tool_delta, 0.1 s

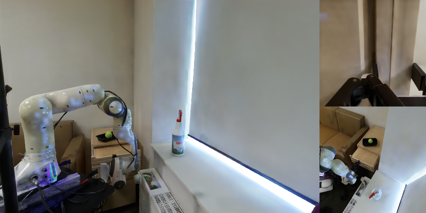R -355 588 1180, -37 -1 93, 1 -100 -1, 52. Camera 522, 0 13 99, 100 -2 0

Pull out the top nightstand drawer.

R501500504501501500460
